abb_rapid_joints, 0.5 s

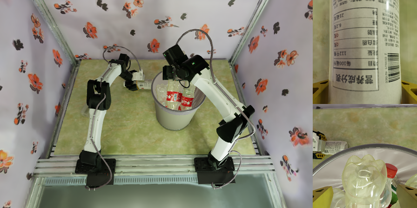R joints 37 99 112 -70 21 31, 361 -101 307, 61 4 -79, 2 -100 -3, 72. L joints -14 146 127 -57 28 80, 514 109 33, 10 -51 -86, -99 7 -15, 63. Camera -180 -1 942, 51 -1 -86, -2 -100 0
T_ROB_R: MoveAbsJ [37.4,98.7,111.7,-70.0,20.6,31.0], vmax, fine, tool0;
T_ROB_R: g_MoveTo 72.1;
T_ROB_L: MoveAbsJ [-13.9,146.2,127.3,-56.8,28.2,80.2], vmax, fine, tool0;
T_ROB_L: g_MoveTo 62.8;

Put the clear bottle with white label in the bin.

T_ROB_R: MoveAbsJ [36.4,97.1,119.0,-78.4,19.8,29.4], vmax, fine, tool0;
T_ROB_R: g_MoveTo 72.3;
T_ROB_L: MoveAbsJ [-16.5,135.6,126.6,-57.5,24.0,72.7], vmax, fine, tool0;
T_ROB_L: g_MoveTo 57.1;
